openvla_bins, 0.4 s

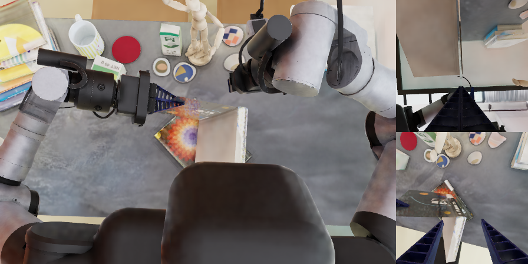R 114 -98 794, -16 1 99, 98 -15 16, 65. L -42 -67 853, 92 12 37, 7 -99 14, 2. Camera 1059, 0 -17 -99

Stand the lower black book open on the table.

97 176 123 57 142 143 161 106 125 143 121 155 127 0
